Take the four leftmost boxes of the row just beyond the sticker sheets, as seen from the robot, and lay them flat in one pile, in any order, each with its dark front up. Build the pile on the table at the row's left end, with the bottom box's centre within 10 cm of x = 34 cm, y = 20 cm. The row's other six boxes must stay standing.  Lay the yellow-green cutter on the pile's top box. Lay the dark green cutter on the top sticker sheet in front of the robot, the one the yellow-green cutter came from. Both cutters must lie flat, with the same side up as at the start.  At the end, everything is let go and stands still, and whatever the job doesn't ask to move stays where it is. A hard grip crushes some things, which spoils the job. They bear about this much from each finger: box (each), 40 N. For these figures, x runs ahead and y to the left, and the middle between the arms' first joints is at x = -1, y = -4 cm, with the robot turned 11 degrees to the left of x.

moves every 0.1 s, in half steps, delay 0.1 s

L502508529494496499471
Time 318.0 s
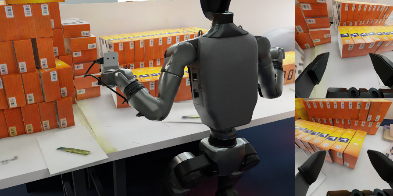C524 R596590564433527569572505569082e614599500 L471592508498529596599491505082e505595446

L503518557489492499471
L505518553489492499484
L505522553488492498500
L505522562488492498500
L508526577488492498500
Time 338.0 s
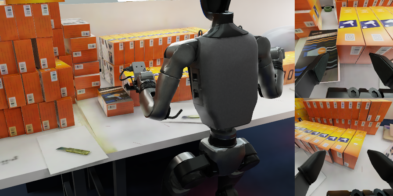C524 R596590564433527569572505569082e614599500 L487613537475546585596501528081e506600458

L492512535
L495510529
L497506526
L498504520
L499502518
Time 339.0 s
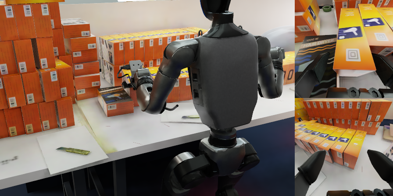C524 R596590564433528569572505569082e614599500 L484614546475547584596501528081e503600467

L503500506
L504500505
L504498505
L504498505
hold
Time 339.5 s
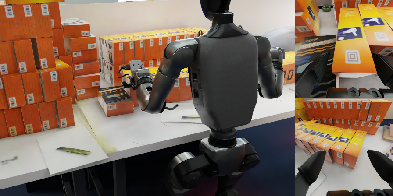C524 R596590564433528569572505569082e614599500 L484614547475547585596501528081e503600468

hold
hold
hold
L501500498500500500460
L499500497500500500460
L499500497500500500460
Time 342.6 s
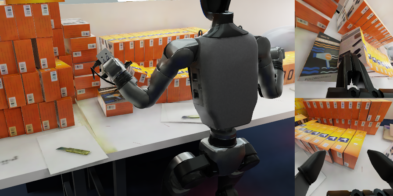C524 R596590564433528569572505569082e614599500 L470594530494539592575441530000e496595469

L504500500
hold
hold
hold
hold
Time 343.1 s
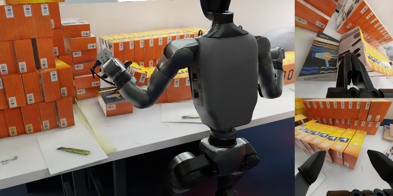C524 R596590564433528569572505569082e614599500 L470594530495539592574440529000e496595469

L508500507496500516540
L516498513493500530540
L523494520490500543540
L529494525489500544540e504504493
L536492529488500546531e502502496
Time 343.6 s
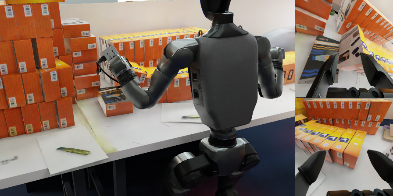C524 R596590564433528569572505569082e614599500 L474593533488542590586458531060e497596469

L545490534489502544515
L550488539491504545500
L548490538491504545500
L542496532489502544500e492492518
L539498528490500540500e490490515
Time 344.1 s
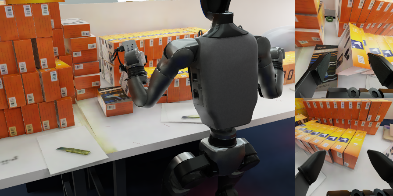C524 R596590564433528569572505569082e614599500 L484591540477543587595492529075e497596472

L529498523493500530500
L530496521495504525500
L519498515495502525500
L515498515495500525500
L509498512497498521500e489490508
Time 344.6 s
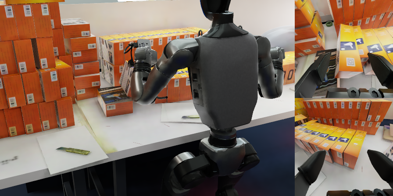C524 R596590564433528569572505569082e614599500 L490592544471543586596514525075e496594475

L505496507499498513500e486488501
L507498508499498513500
L512498511498500517500
L509498512496500523500
L504500509497498521500
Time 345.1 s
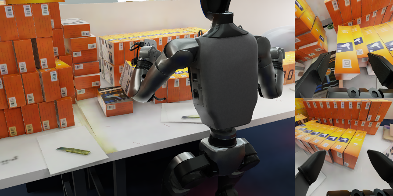C524 R596590564433528569572505569082e614599500 L493592546467542585593528523075e494592477

L499498506499496513500
L495494504503496506500e492492502
L494492503e493492501
L496492503
L500494504
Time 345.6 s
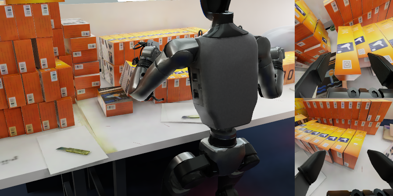C524 R596590564433528569572505569082e614599500 L493592546463540584591534523075e493591477

L498494504
L495494502
L496494503
L497496501
L497496501
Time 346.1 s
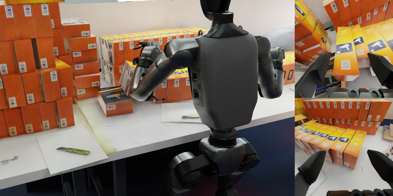C524 R596590564433528569572505569082e614599500 L493592547464540584591533523075e493591478

L497498501
hold
hold
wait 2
L487516499498498499500
L476530498498494499500
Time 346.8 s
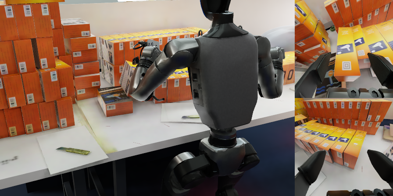C524 R596590564433528569572505569082e614599500 L493592547463539584591533525075e493591477

L470536497498494499500
L482522499
L489518499
L495522497
L493526496
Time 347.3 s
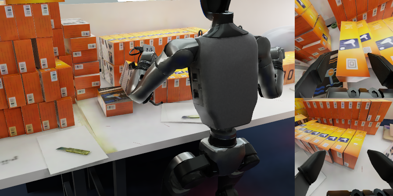C524 R596590564433528569572505569082e614599500 L488598546461540583591532527075e492591473

L493520496
L495514497
L495514497
L495516497
L493518496
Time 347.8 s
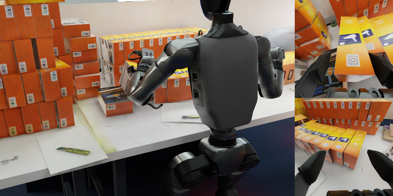C524 R596590564433528569572505569082e614599500 L487602546461540583591532527075e492591470

L496514495
L497510496
L499506497
L499504497
L499504497
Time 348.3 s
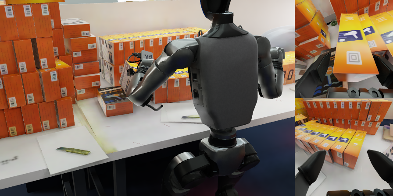C524 R596590564433528569572505569082e614599500 L487603546461540583591532527075e492592469

L499504497
L499502497
hold
hold
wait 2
L502500501500500500460
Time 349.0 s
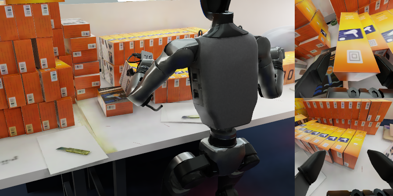C524 R596590564433528569572505569082e614599500 L486603546461540583591532527075e492592469

L504502500500500500460
L504502500500500500460
L502502501500500500460
L502502501500500500460
L502502501500500500460
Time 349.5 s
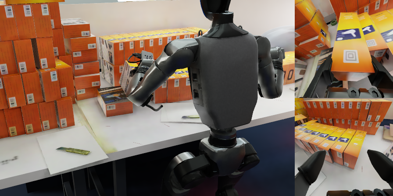C524 R596590564433528569572505569082e614599500 L487603546461540583591532527048e492591469

L500490500501500498460
L498478499
L490462497505498491490
L483448498509498487490
L475444495520496477490
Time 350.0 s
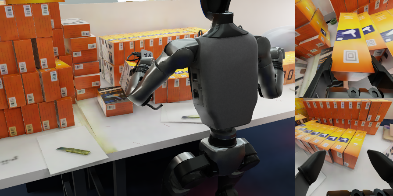C524 R596590564433528569572505569082e614599500 L486601545462543582592529527048e492591468

L474450493526496469490
L475460487532496463490
L474462486533496461490
L473466483534494459490
L474470481532494458490
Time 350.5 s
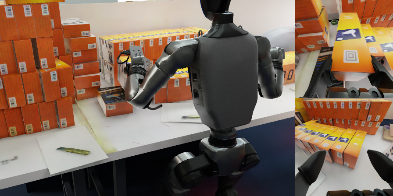C524 R596590564433528569572505569082e614599500 L481596541470538587594499533048e493592461

L473480478529496456490
L474480477529498456490
L475482475527498455490
L476484473526498457490
L475484475524498456490
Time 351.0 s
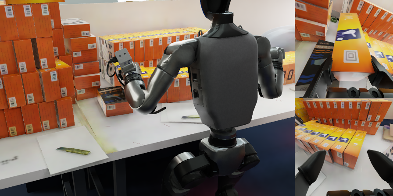C524 R596590564433528569572505569082e614599500 L476597535478534591588467534048e496593455

L475486475522498455490
L477488476521500452490
L478492474521502452490
L476494478520502452490
L474492481519502453490
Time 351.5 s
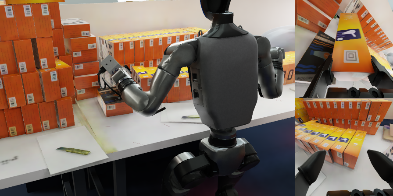C524 R596590564433528569572505569082e614599500 L471598529488529595568433529048e498593451

L475494484517502452490e492498511
L473492487517502452490e489500519
L474494490515502451490
L473498492511502451490
L474498497510502453490
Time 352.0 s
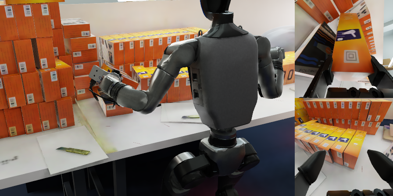C524 R596590564433528569572505569082e614599500 L466602526497527596540412526048e495592455

L474496502508500452490e479492539
L482502504505500453490e483496543
L486502504504500459490
L488502500504498468490
L492496502506500481490
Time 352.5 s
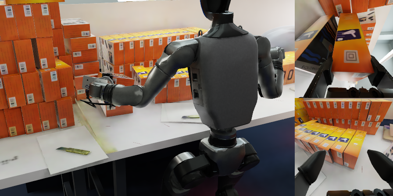C524 R596590564433528569572505569082e614599500 L462605526504528596509404527048e492591461

L496496503507500492490
L499500502505502498490e501504514
L498502504e503506515
hold
L496498498
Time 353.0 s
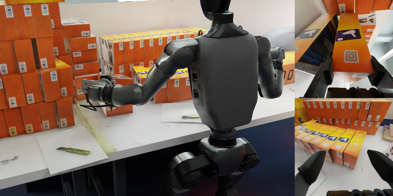C524 R596590564433528569572505569082e614599500 L461607527506525597506403525048e491590464

L498496499
L498496499
L498494499
L498494499
L498494499
L500496500
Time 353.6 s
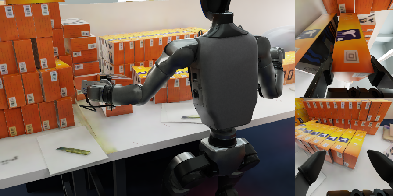C524 R596590564433528569572505569082e614599500 L461607527506525597506403525048e491590464

L500496500
L500496500
hold
hold
L499508502488500500534
